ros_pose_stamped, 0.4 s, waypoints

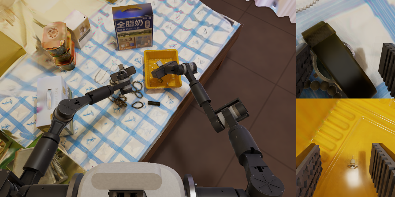R 782 -99 49, 50 35 -79, 57 -82 -1, 36. L 766 111 37, 57 6 -82, 34 -92 17, 52. Camera -31 -48 1345, 43 1 -90, 1 -100 0
right_pose: {position: {x: 0.7822, y: -0.0988, z: 0.0494}, orientation: {x: -0.904, y: -0.280, z: -0.307, w: 0.098}}
right_gripper: {position: 0.0364}
left_pose: {position: {x: 0.7655, y: 0.1110, z: 0.0373}, orientation: {x: 0.933, y: 0.194, z: 0.301, w: 0.029}}
left_gripper: {position: 0.0516}

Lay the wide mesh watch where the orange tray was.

right_pose: {position: {x: 0.7822, y: -0.0986, z: 0.0494}, orientation: {x: -0.904, y: -0.280, z: -0.307, w: 0.098}}
right_gripper: {position: 0.0368}
left_pose: {position: {x: 0.7654, y: 0.1108, z: 0.0373}, orientation: {x: 0.933, y: 0.194, z: 0.301, w: 0.029}}
left_gripper: {position: 0.0328}
